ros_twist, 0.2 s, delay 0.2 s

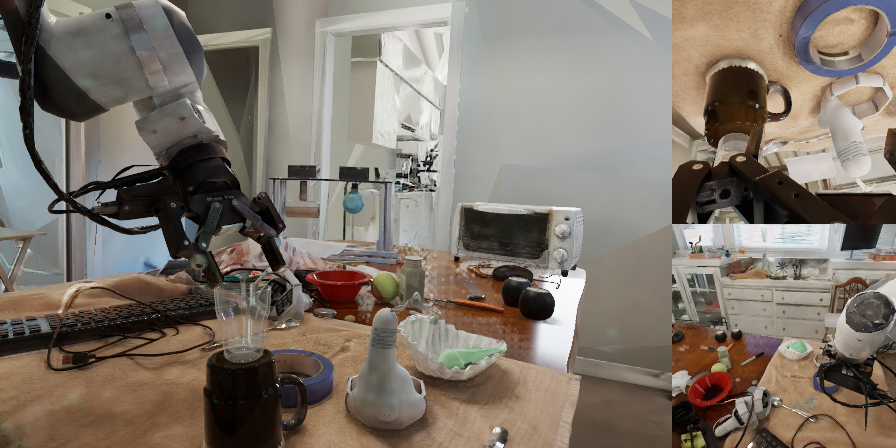R 430 55 148, 12 -59 -80, 99 8 9, 80. Camera 159 -368 262, 69 72 -10, 73 -69 4

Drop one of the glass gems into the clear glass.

twist: {linear: {x: 0.103, y: 0.050, z: -0.003}, angular: {x: 0.71, y: 0.01, z: -0.20}}
gripper: {position: 0.080}
